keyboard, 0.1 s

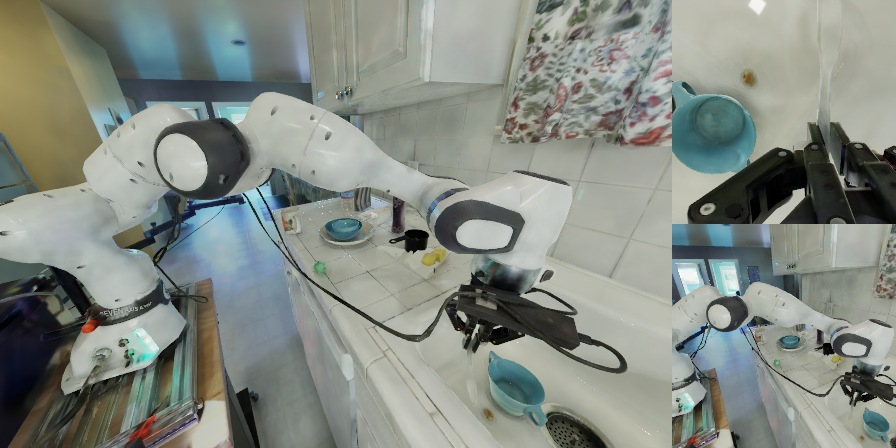R 250 416 311, -9 100 3, -87 -9 48, 11. Camera 585, -3 38 92, 100 7 0

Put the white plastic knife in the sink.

> a4 f12 s4 q4 x11
